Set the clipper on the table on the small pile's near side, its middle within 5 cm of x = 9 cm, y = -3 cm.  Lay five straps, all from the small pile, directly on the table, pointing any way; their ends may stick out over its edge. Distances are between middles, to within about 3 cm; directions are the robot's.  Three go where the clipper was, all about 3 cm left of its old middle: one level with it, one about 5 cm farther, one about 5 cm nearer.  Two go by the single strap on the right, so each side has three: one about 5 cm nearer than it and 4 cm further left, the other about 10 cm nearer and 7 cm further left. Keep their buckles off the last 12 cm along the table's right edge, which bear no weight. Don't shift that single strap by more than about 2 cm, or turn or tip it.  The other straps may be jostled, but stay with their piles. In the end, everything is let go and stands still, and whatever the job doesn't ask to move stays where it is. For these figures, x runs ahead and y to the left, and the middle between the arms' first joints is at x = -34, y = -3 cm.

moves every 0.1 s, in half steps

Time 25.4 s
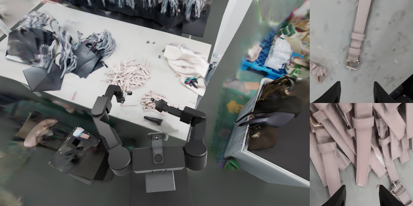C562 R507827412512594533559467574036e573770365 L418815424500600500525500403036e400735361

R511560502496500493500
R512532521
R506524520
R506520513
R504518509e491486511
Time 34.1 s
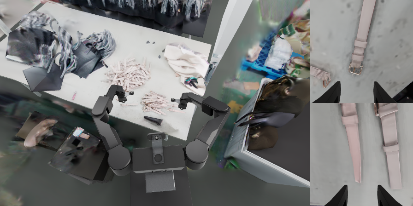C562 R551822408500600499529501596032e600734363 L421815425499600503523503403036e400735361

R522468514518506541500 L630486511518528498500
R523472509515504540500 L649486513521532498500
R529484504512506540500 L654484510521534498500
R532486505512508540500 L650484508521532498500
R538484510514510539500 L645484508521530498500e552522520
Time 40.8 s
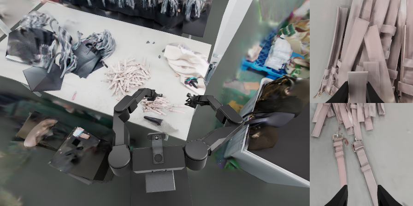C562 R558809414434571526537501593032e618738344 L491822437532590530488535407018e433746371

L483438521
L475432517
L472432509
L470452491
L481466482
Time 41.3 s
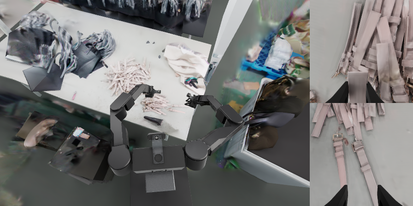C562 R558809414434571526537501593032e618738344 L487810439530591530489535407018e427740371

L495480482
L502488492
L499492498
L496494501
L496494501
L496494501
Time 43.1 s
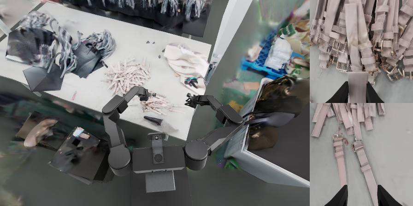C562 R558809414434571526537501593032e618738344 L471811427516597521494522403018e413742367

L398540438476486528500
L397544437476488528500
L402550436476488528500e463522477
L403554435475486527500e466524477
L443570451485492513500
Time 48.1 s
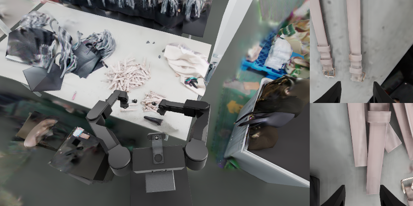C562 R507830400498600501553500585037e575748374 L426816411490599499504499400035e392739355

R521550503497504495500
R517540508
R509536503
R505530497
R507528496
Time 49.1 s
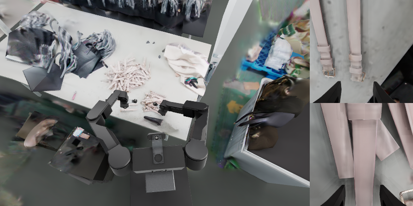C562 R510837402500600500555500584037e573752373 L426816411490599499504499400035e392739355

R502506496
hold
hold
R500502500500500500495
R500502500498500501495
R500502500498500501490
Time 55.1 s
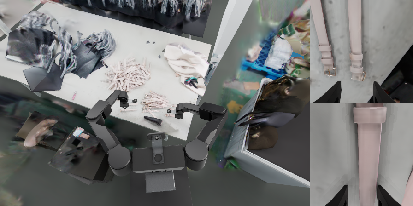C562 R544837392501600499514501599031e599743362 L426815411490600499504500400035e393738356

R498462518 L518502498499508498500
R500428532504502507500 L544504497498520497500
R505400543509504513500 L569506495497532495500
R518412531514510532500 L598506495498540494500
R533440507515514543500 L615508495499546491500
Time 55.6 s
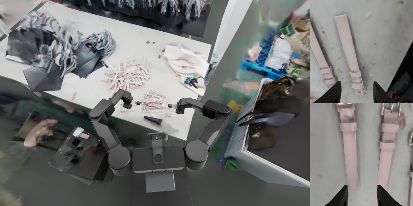C562 R543822399484599505517498598031e605737359 L436816409494600498482497402035e398739359

R547464495513514544500 L615508492496548491500
R541474497511512545500e570506424 L614510491495544489500
R538476503510512544500 L611516490495542489500
R542474513511514545500 L610516489495542489500
R551474519510516544500 L610514491495540489500e578510530
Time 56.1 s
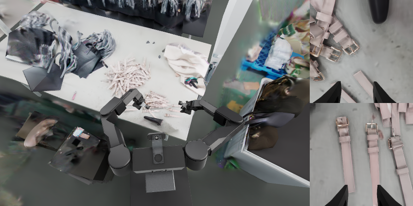C562 R548814400443581517526498597031e619737344 L461818407502600496444498417035e412743366

R558476521512520543500 L613512489494540487500e583488534
R554482516510518537500 L592504494498540497500
R550486510507514532500 L591498492498538494500
R538490506505510521500 L564502495502528499500
R533496499502508511500 L542502494500518500500e551460514
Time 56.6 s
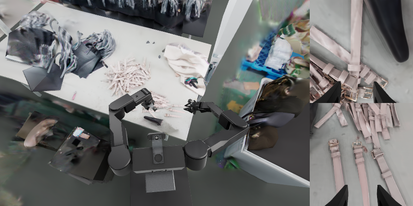C562 R554809403424558529536500593031e624738337 L480819406508599491424500435035e427738371

R524496496503506505500 L521504498500508500500e530470509
R519500497 L503500505502506506500
R514498496 L511502502
R512496497 L509504503
R512496497 L512500504
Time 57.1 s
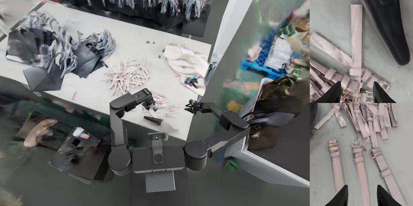C562 R556809403423557530537500593031e624738336 L480819405507599490423499437035e429734372

R511496495 L512500504
R508498497 L510500501
hold
hold
hold
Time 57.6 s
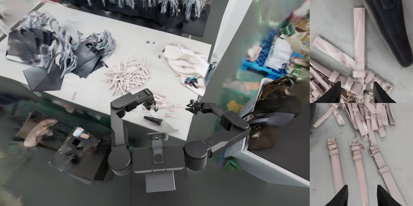C562 R557809403424557531538500593031e625738335 L482819405507599490422499438035e430734373

hold
hold
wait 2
L501508494499498498500
L502518489495498496500
L507540471485498488496
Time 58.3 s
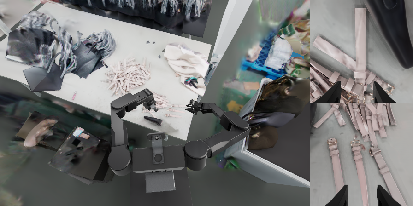C562 R557809402424557531538500593031e625738335 L483820405510599489422501438034e431735372

L506562462478498486500e509522499
L499570469482498491500e517524501
L495566482488498496500
L509550492492500496500
L508542497
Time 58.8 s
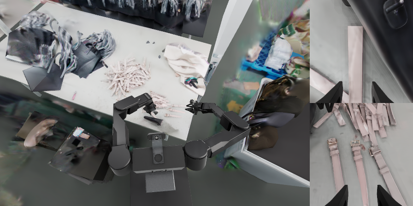C562 R557809402424557531538500593031e625738335 L484834400518596479422500437031e434741372

L504530502
L501522502
L500516500
L503514501
L503510498
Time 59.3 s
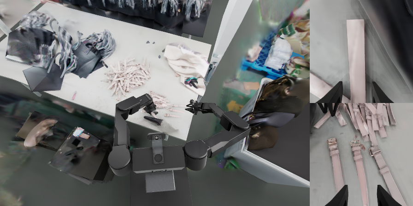C562 R557809403424557531538500593031e625738335 L484837402518596478423500437031e438743372

L504506495
L503506493
L504506492
L504506492
L503506493
L503506493
L503506493
L503506493
L503506493
L503506493
L504506495
L501506494
L503506493498500501495
L503506493498500501495
L501506494497500499490
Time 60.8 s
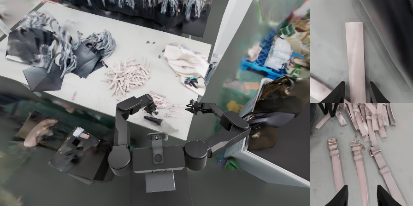C562 R557809402424557531538500593031e625738335 L485837402517596479422500437025e438743372

L497498499499500498490
L496498501500500500490
L496498498500500500491
L496498501500500500491
L496498501500500500492
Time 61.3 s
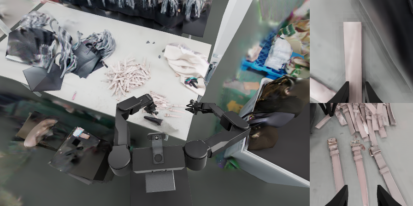C562 R557809402424557531538500593031e625738335 L485837402517596478422500437017e438743372

L496498501500500500495
L496498501500500500495
L496496501500494500505
L495494503500488500500
L498490504499476498500
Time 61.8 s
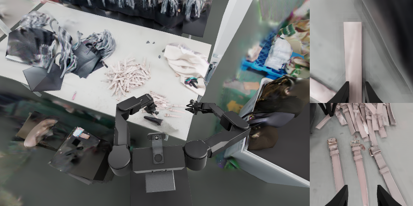C562 R557809402424557531538500593031e625738335 L486837401517596480425499433017e437744372

L496486505498464497500
L492480510499454496500
L485474517499448496500
L467450529499466496500
L454428538501484497500
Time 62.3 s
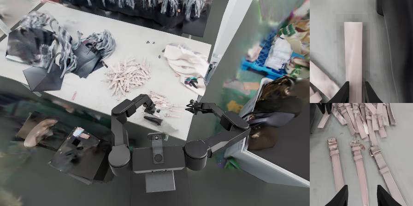C562 R557809402424557531538500593031e625738335 L485833401524596483449497414017e427751369

L452412540504492499500
L458408531506496498500e453430502
L471434500e455444497
L473458485505502504500
L487476485
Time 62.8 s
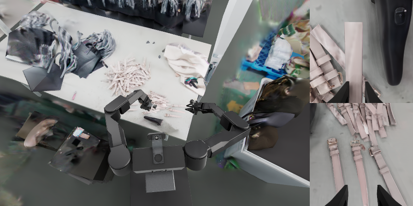C562 R557809402424557531538500593031e625738335 L479819403524596486452499412017e419741369

L491486494
L493488504
L493488504
L493488507
L493486507
L492490506
L494490506
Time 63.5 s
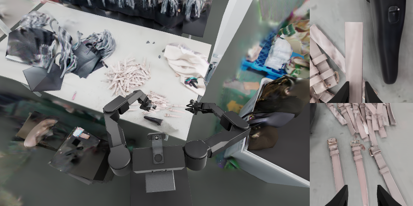C562 R557809402424557531538500593031e625738335 L478819402524596486452499413016e417741368

L498492504
L501496502
hold
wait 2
L486500500500494500500
L473502499500490500500
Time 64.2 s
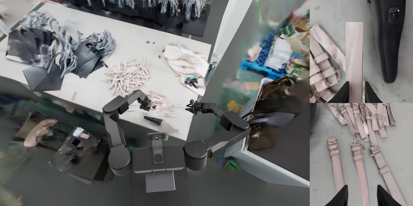C562 R557809402424557531538500593031e625738335 L478818402525596486453499412016e416740368

L434506499500478500500
L409508494500468500500
L377514489499462503500
L368518483497456502500
L370524479496456501500
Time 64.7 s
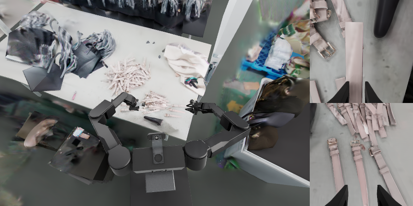C562 R557809403424557531538500593031e625738335 L454817403528596496482501402017e396738358

L375526478497456499500
L417548469497470499500
L456572460497488499500
L495578472
L512566489
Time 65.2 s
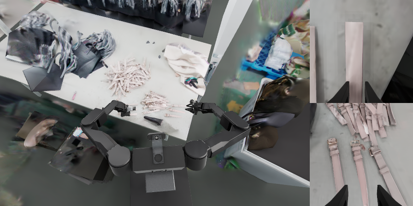C562 R557809403424557531538500593031e625738335 L434831396528596500504499400017e383744346

L510544515
L510532525
L503522519e521522513
L500520514e514520507
L503516508
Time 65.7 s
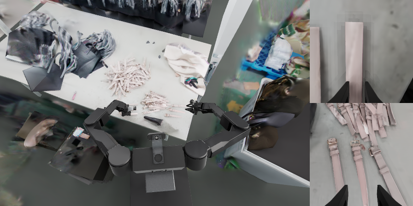C562 R557809403424557531538500593031e625738335 L434835400528596501504500400017e386747348

L505514504
L508510502498500501517
L508510502499500503517
L510510501498500501511
L512510499
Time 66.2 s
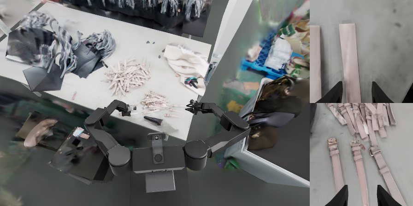C562 R557809403424557531538500593031e625738335 L434835401528596501504500400032e387748349

L507508500
L502504499
L498498504
L499492506
L499476510
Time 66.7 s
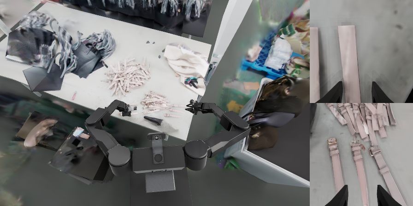C562 R557809403424557531538500593031e625738335 L435836401527596500504499400032e388748349

L504462517
L497424531
L493394541
L471378553506500508500
L456378553504500514500
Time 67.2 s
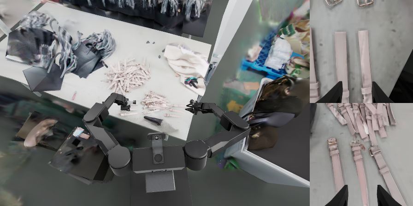C562 R557809403424557531538500593031e625738335 L434815407525597499502498400032e388738352

L449394549504496514500
L451410542503496512500e504444507
L466440511501498509500
L483460492
L492480481
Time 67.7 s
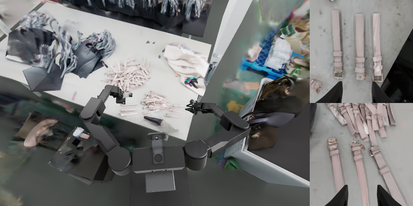C562 R557809403424557531538500593031e625738335 L427799412519598500504500400032e387727353

L488490486
L490494492
L494494494
L494494494
L494494494
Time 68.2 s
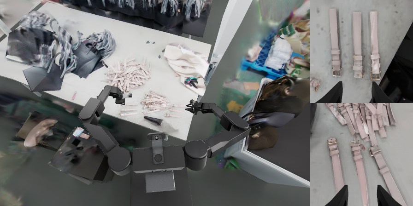C562 R557809403424557531538500593031e625738335 L426799411518598500504499400032e386726352

L493494497
L497496499
hold
hold
hold
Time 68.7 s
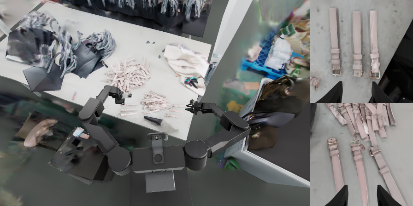C562 R557809403424557531538500593031e625738335 L426798411518598500504500400032e386726351

hold
hold
hold
hold
hold
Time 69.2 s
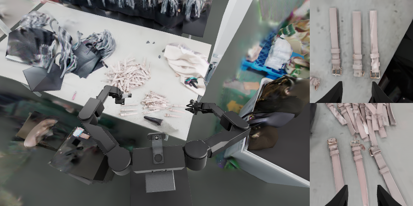C562 R557809403424557531538500593031e625738335 L426798411518598500504500400032e386726351

hold
hold
hold
hold
hold
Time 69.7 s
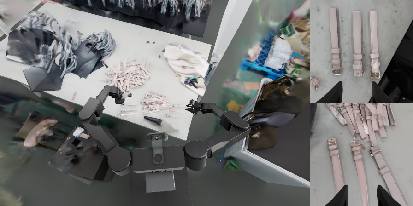C562 R557809403424557531538500593031e625738335 L426798411518598500504500400032e386726351

done
